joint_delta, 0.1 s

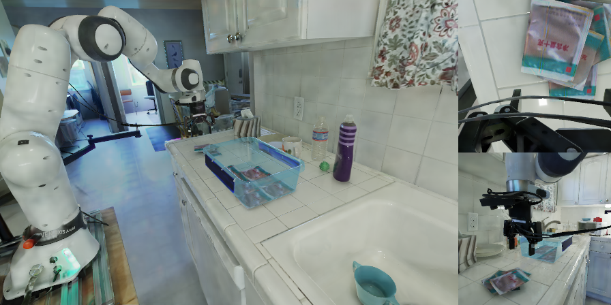R joints 13 24 16 -100 -11 121 138, 585 283 102, -1 -5 -100, 97 -25 0, 88. Camera 156 -695 438, 47 79 -38, 84 -53 -7

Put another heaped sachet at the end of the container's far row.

R542574482568493500618501
